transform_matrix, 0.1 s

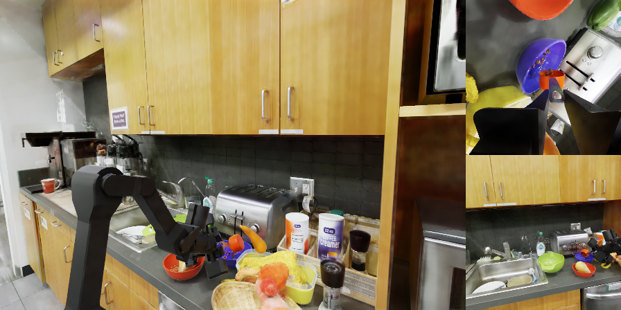R 456 69 105, 87 14 -47, 30 60 74, 15. Camera -81 -402 491, 79 61 -12, 61 -79 -2
matrix: -0.384 0.300 0.873 0.456 0.789 0.598 0.142 0.069 -0.480 0.743 -0.467 0.105; gripper: 0.015

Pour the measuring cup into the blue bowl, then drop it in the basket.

matrix: -0.437 0.208 0.875 0.453 0.631 0.765 0.133 0.075 -0.642 0.610 -0.465 0.102; gripper: 0.000
